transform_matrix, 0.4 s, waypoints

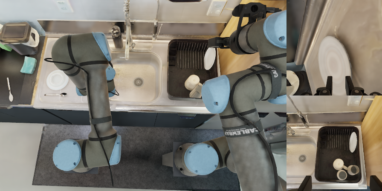R 380 -315 598, 46 1 -89, 0 -100 -1, 88. L 606 356 52, 57 60 -56, -38 -41 -83, 23. Camera -13 -42 1204, 31 2 -95, 3 -100 -1
right matrix: 0.889 -0.003 0.458 0.380 -0.009 -1.000 0.011 -0.315 0.458 -0.014 -0.889 0.598; gripper: 0.088
left matrix: 0.730 -0.380 0.569 0.606 -0.684 -0.408 0.605 0.356 0.002 -0.830 -0.557 0.052; gripper: 0.023

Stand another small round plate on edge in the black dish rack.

left matrix: 0.730 -0.381 0.567 0.611 -0.683 -0.408 0.606 0.361 0.001 -0.830 -0.558 0.026; gripper: 0.024
